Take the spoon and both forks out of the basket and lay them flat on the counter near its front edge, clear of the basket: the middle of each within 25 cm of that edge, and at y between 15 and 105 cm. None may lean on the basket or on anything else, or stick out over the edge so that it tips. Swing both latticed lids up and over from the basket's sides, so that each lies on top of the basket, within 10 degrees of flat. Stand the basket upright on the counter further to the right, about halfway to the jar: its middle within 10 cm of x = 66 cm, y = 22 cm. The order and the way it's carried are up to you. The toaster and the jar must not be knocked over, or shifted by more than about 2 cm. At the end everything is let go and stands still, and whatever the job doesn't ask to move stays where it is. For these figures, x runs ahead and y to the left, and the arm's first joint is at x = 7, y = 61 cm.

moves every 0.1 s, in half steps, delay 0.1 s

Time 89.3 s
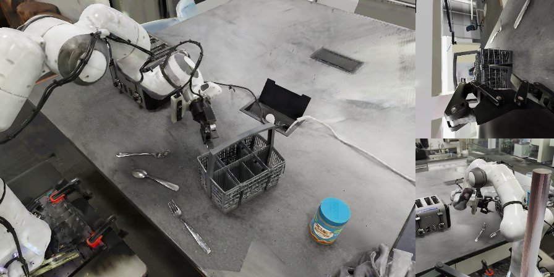C547 R503673402531526409490596525088e419584394

R524506503494476502500
R522504505496482502500
R516500505498486500500
R514496505500490500500
R514496507502490500500
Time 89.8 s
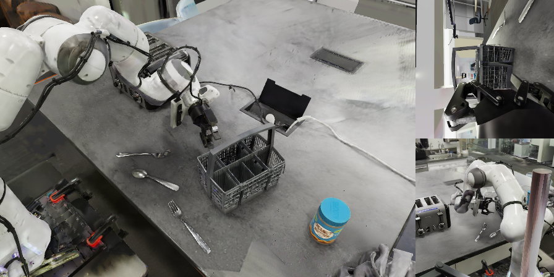C547 R505674402536523410488597520088e418584395

R514496507502490500500
R514496505502492500500
R508494502502494500500
R504494500
R502494500
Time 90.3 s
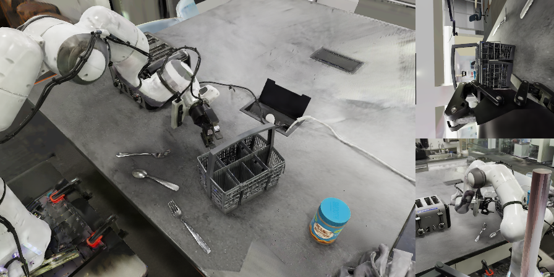C547 R507675403539523411488597520088e418584395

R500492498
R498494498
R498496498
hold
hold
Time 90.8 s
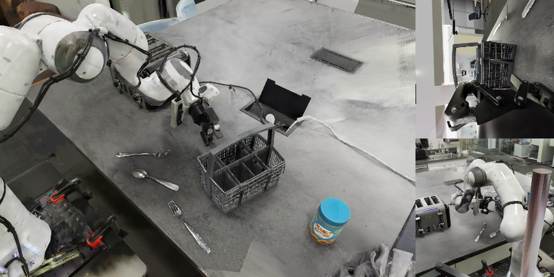C547 R507673403540524412488597520088e418582394

hold
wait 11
R503508480500498500500
R508512460500494500500
R508512458
R510506454
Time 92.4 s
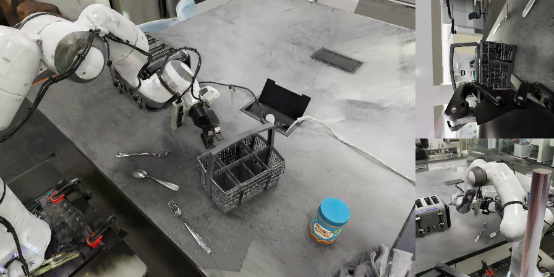C547 R508676400541524412486597520088e418582393

R510500458
R508494468
R507492470
R509492472
R509492472
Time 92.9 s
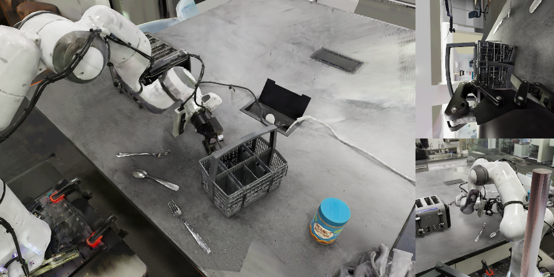C547 R509677395541525412485597520088e420580391

R509492472
R509492472
R511492473
R509490474
R507490480
